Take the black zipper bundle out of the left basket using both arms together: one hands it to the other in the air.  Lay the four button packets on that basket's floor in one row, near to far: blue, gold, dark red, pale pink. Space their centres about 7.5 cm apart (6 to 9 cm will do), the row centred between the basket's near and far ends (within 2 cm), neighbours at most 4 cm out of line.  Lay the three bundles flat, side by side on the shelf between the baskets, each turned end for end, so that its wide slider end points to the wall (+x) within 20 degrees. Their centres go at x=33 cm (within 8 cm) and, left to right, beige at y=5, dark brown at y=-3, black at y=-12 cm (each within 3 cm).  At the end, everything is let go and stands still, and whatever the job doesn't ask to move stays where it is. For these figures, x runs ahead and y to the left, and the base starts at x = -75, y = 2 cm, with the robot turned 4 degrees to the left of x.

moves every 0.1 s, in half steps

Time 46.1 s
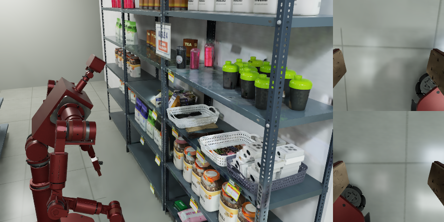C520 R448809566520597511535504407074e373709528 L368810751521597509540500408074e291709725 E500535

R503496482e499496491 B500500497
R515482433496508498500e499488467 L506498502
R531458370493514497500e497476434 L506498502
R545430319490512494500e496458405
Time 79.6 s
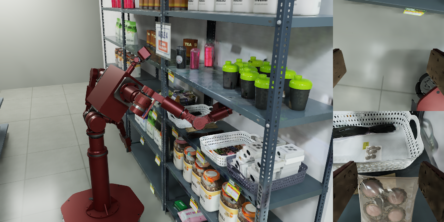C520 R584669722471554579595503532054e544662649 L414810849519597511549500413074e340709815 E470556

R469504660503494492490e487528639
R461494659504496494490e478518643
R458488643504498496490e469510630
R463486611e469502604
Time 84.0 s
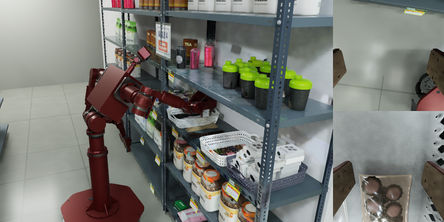C520 R573697764498597525593492536062e534657695 L414810849519597511549500413074e340709814 E470556

R505472492531500515500
R505470486531500515500
R505468486531498515500
R508462477531498515500
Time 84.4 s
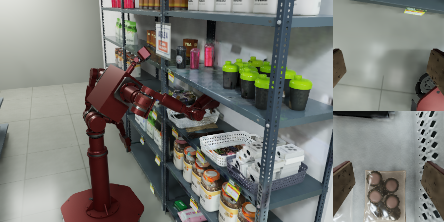C520 R574690762487587548593494536061e536663687 L414810849519597511549500413074e340709814 E470556

R511454469531500515500
R513452465531500515513
R515452463531500515513
R515454465529500513500
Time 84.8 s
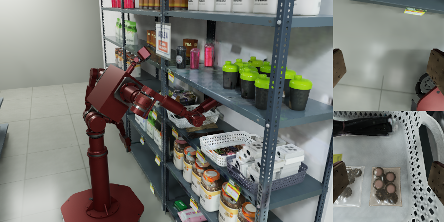C520 R577679755478572566594496535074e539665680 L414810849519597511549500413074e340709814 E470556

R513456467527498512500
R508476481515498507500
R503496494
hold
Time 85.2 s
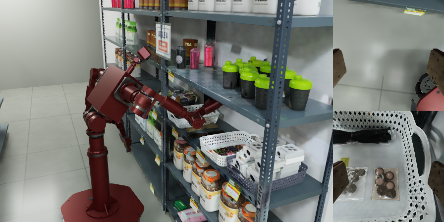C520 R579675750475564573594497535074e540666677 L414810849519597511549500413074e340709815 E470556

hold
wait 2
R504500494500502500500e501502494
R520502478498508496500e504504472
R536508455497512492500e511508445
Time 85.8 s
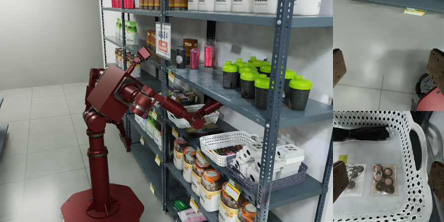C520 R581675747478565573595495532074e540666672 L414810849519597511549500413074e340709814 E470556

R548512432495516490500e513508421
R552514414493518487500e511506399
R549516400491520487500e507502378
R538518389491520489500e500494363
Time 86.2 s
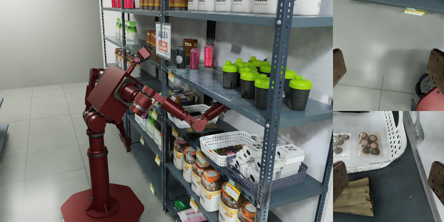C520 R591678729494570572597488519074e542667650 L414810849519597511549500413074e340709814 E470556

R524518384489518491500e491482355
R508520382486516495500e481468354
R492524383486514501500e471456355
R476524387487514507500e462446362
